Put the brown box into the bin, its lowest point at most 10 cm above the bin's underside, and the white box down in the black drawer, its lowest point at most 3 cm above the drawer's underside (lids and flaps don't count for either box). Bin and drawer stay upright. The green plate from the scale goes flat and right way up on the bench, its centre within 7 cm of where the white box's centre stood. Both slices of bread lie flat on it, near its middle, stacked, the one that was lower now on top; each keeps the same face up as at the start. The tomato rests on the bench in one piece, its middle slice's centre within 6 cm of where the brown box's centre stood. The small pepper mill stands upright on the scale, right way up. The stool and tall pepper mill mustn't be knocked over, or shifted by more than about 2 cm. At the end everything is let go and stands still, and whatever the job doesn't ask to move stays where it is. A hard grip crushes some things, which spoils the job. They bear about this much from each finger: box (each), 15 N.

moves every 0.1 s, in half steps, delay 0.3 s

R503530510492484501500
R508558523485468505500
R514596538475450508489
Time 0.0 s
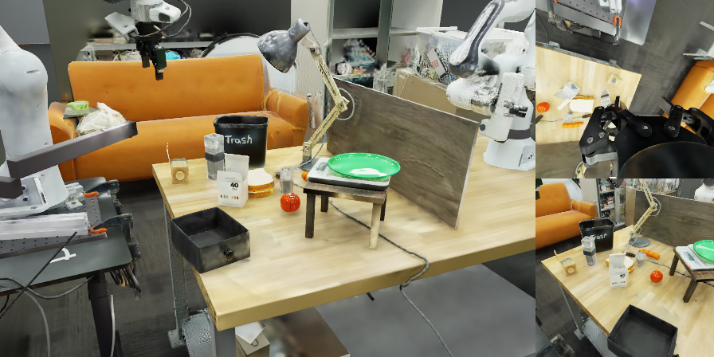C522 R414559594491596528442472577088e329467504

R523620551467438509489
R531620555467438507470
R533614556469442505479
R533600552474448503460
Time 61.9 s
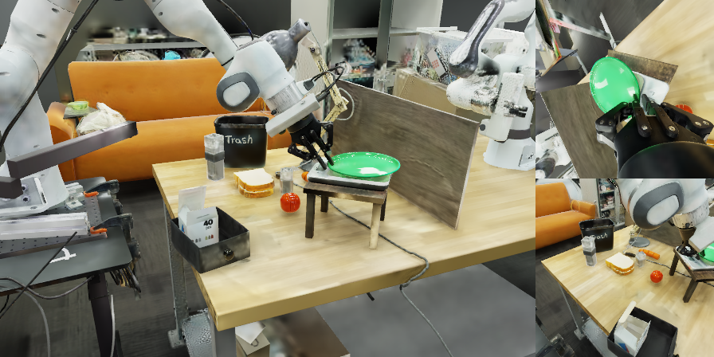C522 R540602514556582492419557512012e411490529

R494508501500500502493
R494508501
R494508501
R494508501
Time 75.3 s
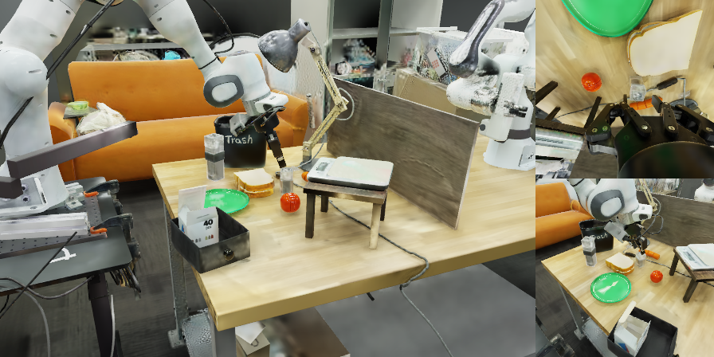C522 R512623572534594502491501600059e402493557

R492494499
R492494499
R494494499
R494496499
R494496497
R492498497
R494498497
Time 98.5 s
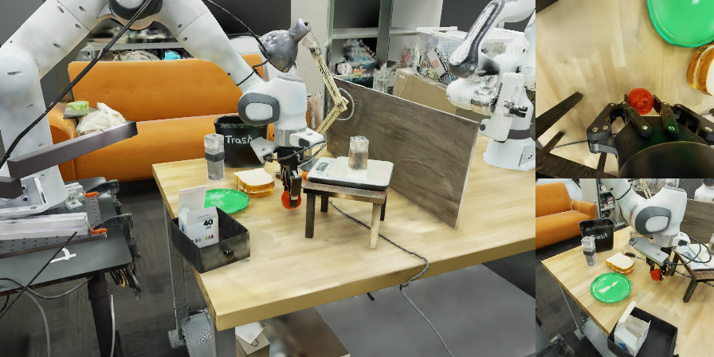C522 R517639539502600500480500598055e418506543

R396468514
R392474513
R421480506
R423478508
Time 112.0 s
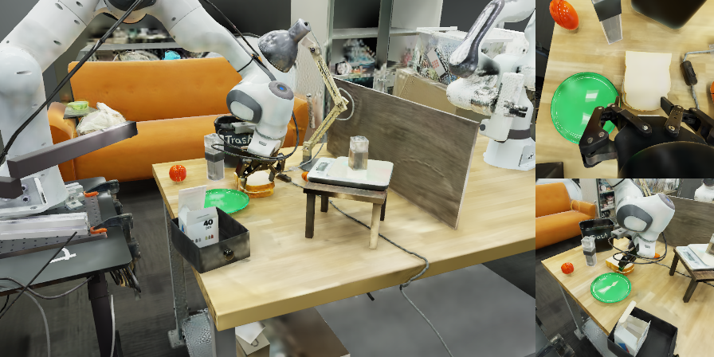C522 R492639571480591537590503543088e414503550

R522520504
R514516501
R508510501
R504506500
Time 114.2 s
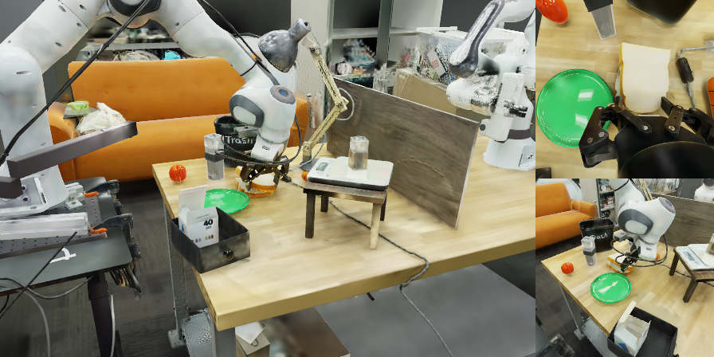C522 R496642572483591538591500542088e415506551

R490506497500500502481
R488514497500500504491
R488520495
R488520495
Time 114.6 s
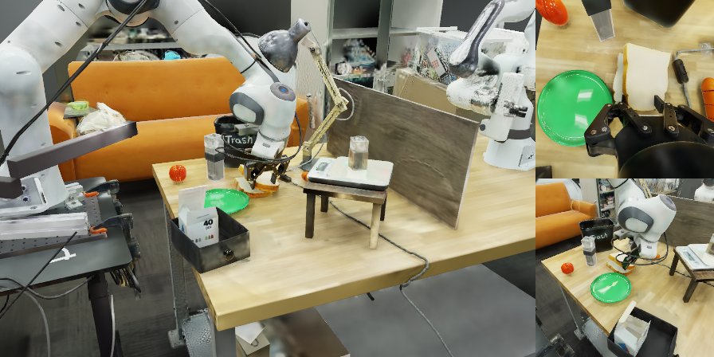C522 R497640572484591539591498542060e415505551

R488520495
R488520495
R488520495
R488520495
R488520495
R488520495
R488520495
R488520495
R488520495
R490520495
R490520495
R490520495
R490520495
R490510497
R492502497
R494494497
R496486498
R498476500
R498466500
R504466500498498504518
R508466501498498504518
R512468501498500504515
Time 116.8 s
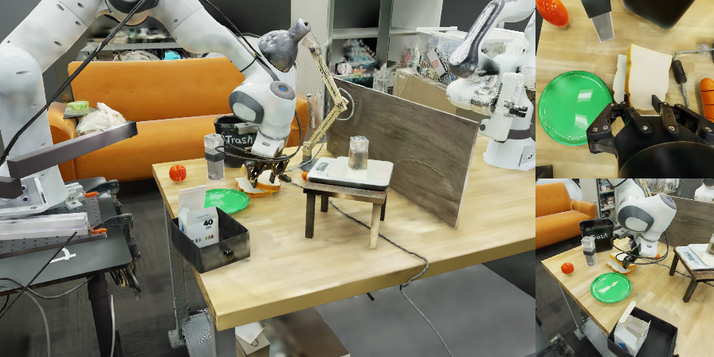C522 R497639572484591539591498541056e415504550

R518472504498500504520
R522476504497500506515
R524478504497500506512
R522482502
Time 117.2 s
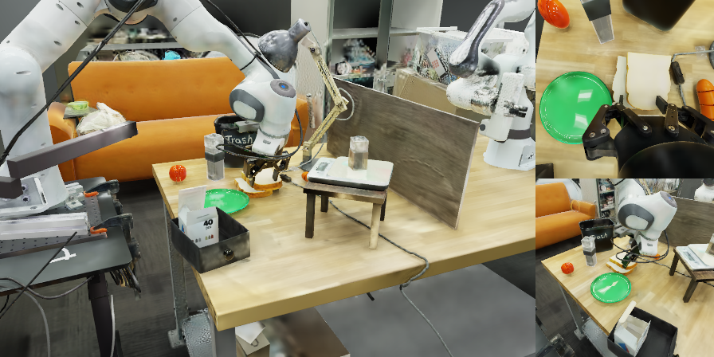C522 R497638573484591539591498542075e414503550

R518486498
R515490495
R515490493
R515490493
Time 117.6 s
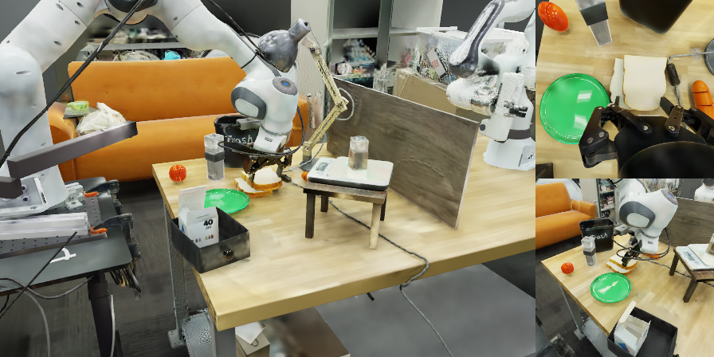C522 R498637574484590540591498541088e414503550

R515490493
R515492495
R510496497
R506500499
hold
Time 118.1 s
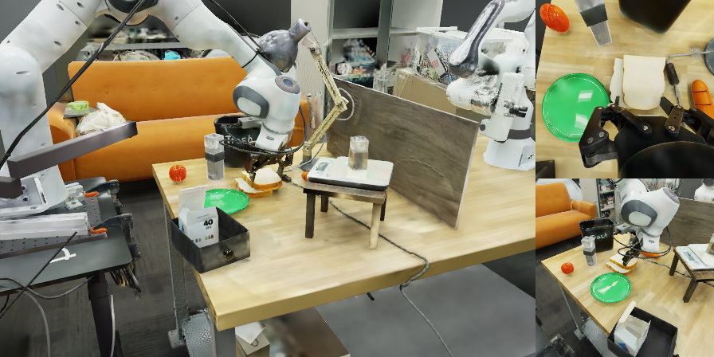C522 R499636574483590539591499541088e415504550

hold
hold
hold
R498496502
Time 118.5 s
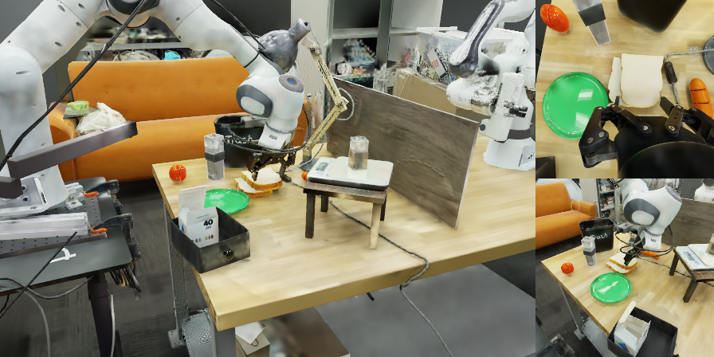C522 R500635573482591538591501542088e415505550

R498496502
R498496502
R498496502
R498496502
R498496502
R498496502
R498496502
R498496502
R498496502
R498496500
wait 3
R496500500
R496502500
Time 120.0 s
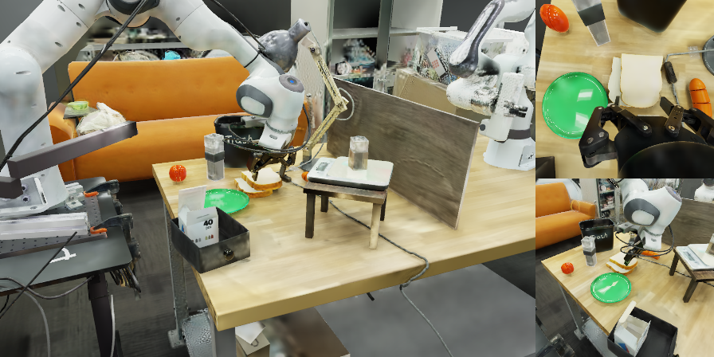C522 R501635573482591538591500542088e415505550

R502506502
R508510505
R510514505
R512520505
R512526505
R512532505
R512530505
R516532504
R518534504
R520530504
R521532506
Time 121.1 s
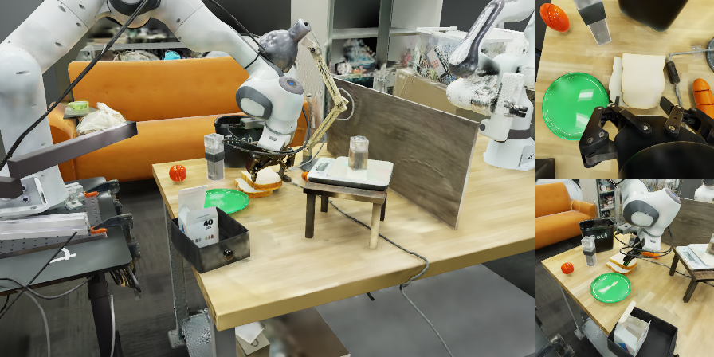C522 R500637573481591538591501542088e416506550

R523534506
R523530506
R524526504
R524522504
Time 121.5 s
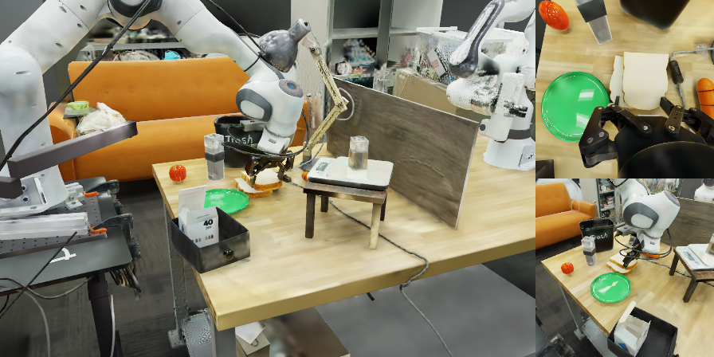C522 R499639573480591537591502542088e416507551

R524522504503502494500
R524520504503502494500
R524520504503502494500
R524520504
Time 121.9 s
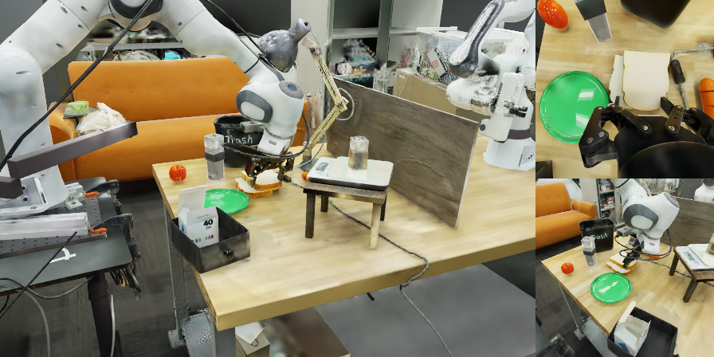C522 R499639573480591537591503542088e417508551

R518516504
R512510501
R506502501
hold
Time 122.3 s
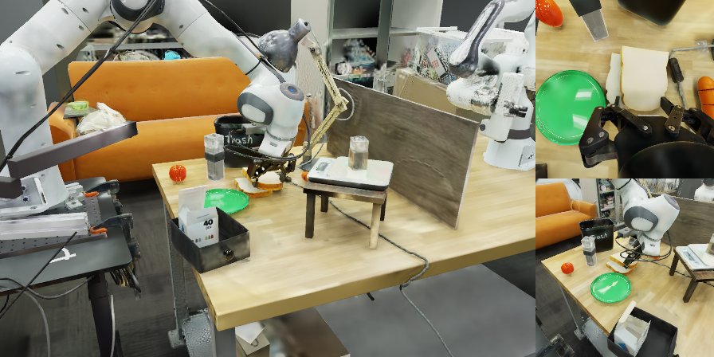C522 R501641574482591538591501541088e417509551

R498494502
R498496502
R496496502
R496496500
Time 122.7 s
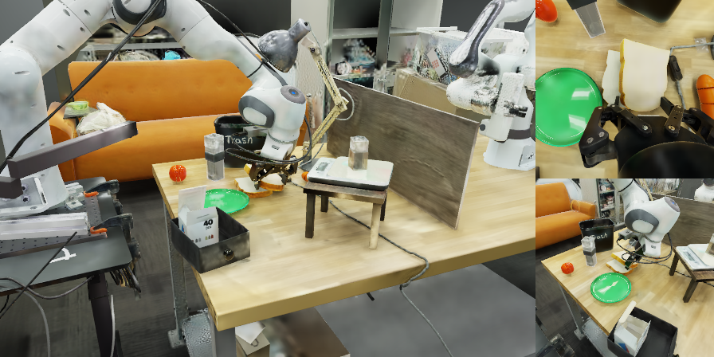C522 R502643574483591538591500541088e418511551

R496496500
R496496500
R496496500
R496496500
R496496500
R496496500
R496496500
R496496500
R494498499
R494498499
R494500499
hold
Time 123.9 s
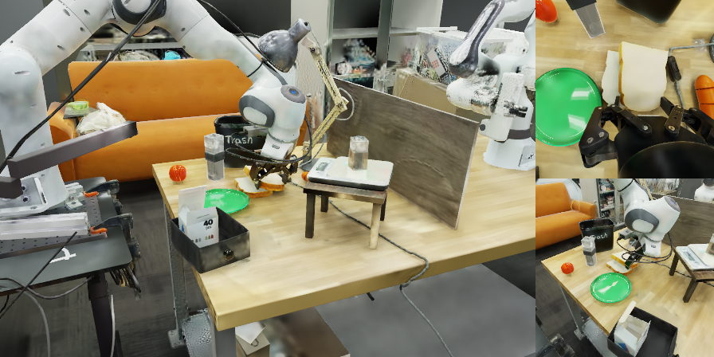C522 R503642574483591538591500541088e418511551

hold
hold
hold
hold
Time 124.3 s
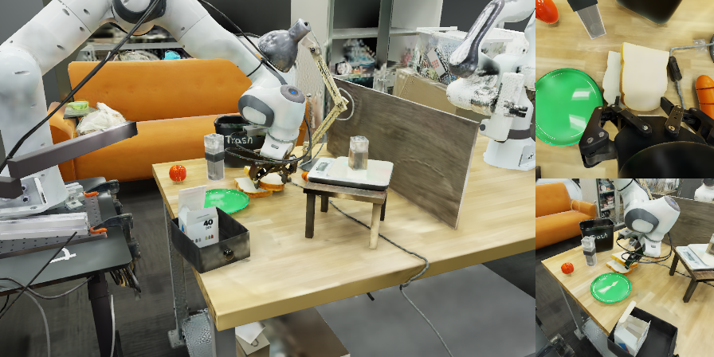C522 R502642574483591539591500541088e418510550

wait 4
R505500494
R507500491
R507500487
R510500483
R512500481
R512500479
R512500481
R510500485
R509500489
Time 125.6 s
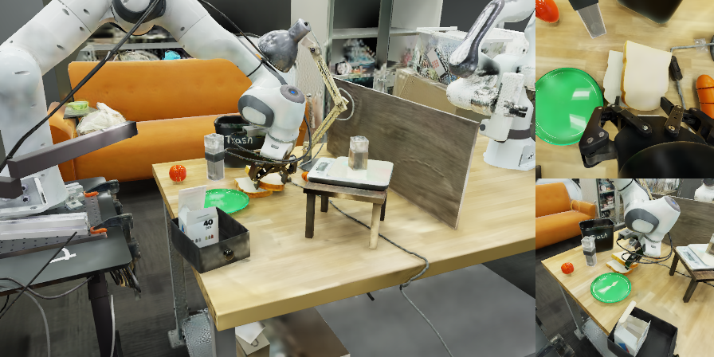C522 R502642573483591538591500541088e418510550

R509500493
R507500493
R507500493
R507500493
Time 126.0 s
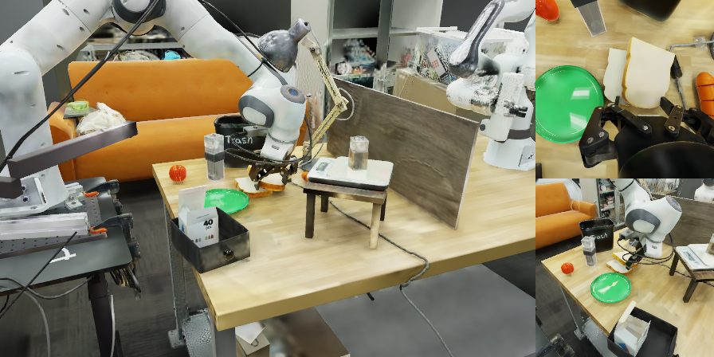C522 R502642572483591539591500541088e418510550

R507500495
R504502496
hold
R498504500
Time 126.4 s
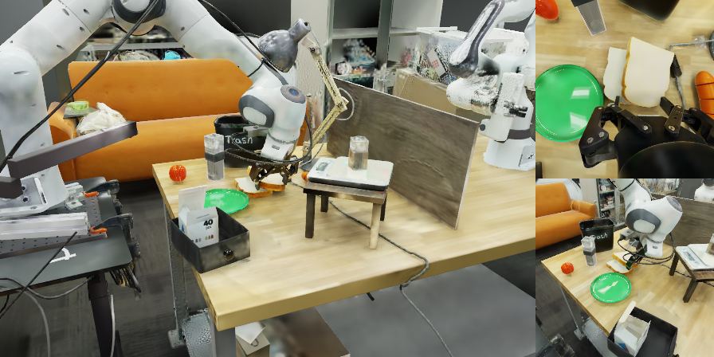C522 R503642571483591539591499541088e418510550

R498506500
R498506500
R500506500
R500504498
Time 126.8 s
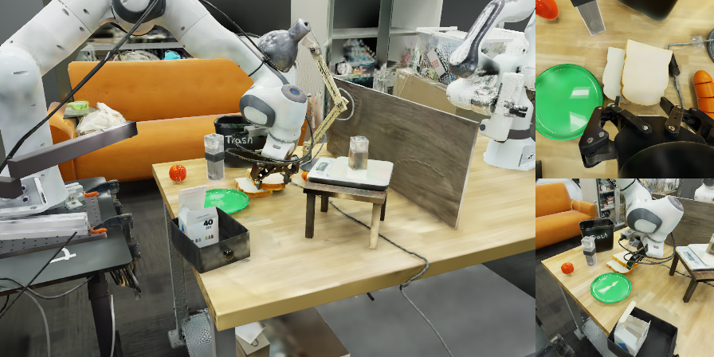C522 R504641571483591539591499541088e419510549

hold
hold
hold
hold
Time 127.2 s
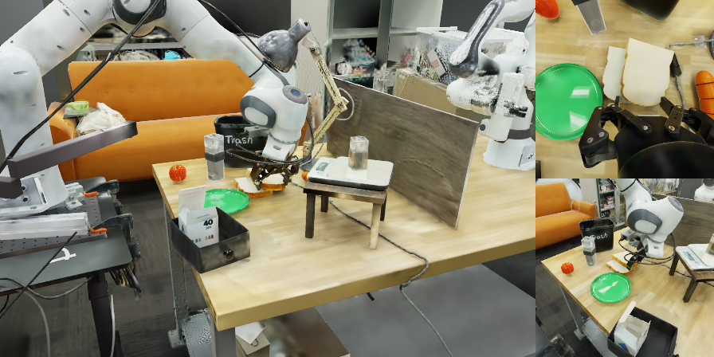C522 R503642571483591539591500542088e419511549

hold
R500492502
R500484502
R500478502
R498472502
R496468498494506499500
R494466495486510497500
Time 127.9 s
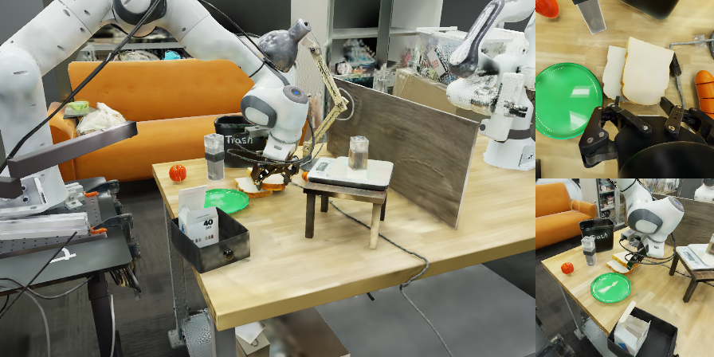C522 R504642571482591538591500542088e419511549

R491470491475516491500
R489478489467522487500
R485486490463524484500
R481490490463524484500
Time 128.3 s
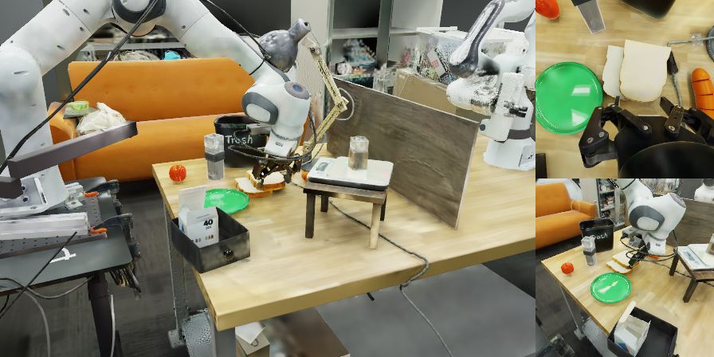C522 R505640569483592536591501541088e418510550

R481492490475518487500
R483490490485512490500
R487488489495508493500
R491484489496506496500
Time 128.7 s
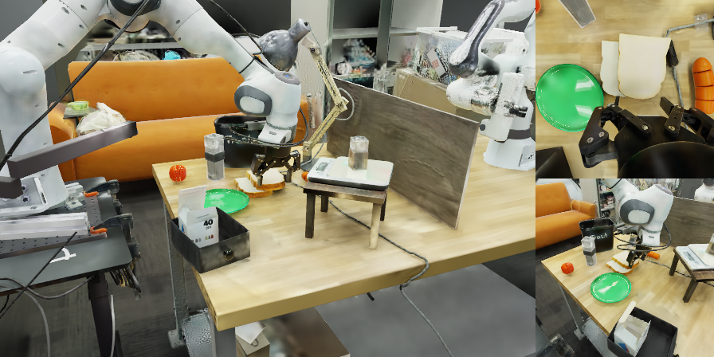C522 R505639568491597521595502532088e413507557

R493482491498506496500
R492482497500504496500
R490486501
R490490503
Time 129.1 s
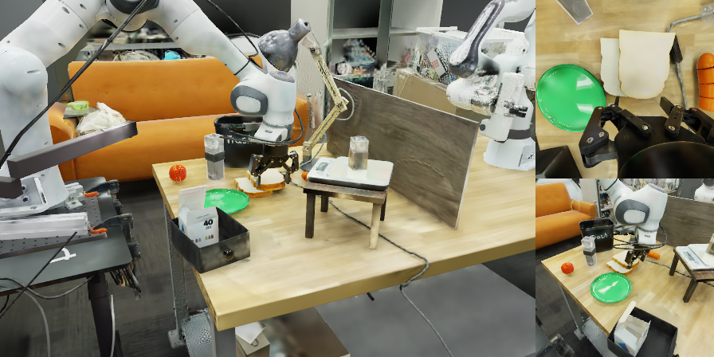C522 R505640567493598517596502529088e412507559

R491496505
R496500504
R500504504
R502504502
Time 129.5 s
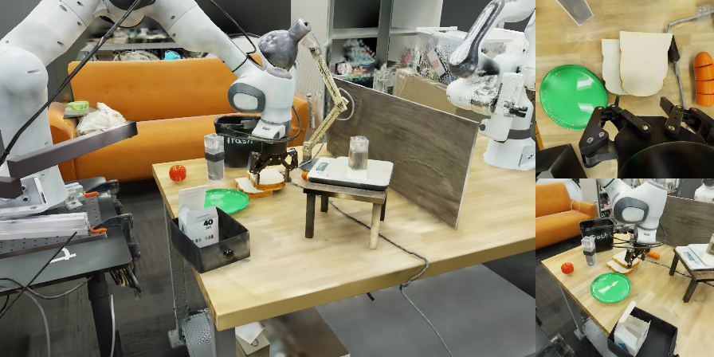C522 R504637567495598517596500528088e410504559

R504504500
R504504498
R504502498
R504502498
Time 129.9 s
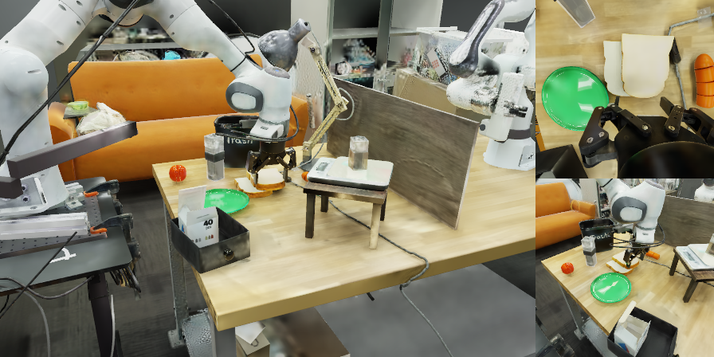C522 R503637567495598517596500528088e410504559

R504502498
R504502498
R504502498
R504502500
R504502502
R504502502
R504502502
R504502500
R504502500
hold
R502504500
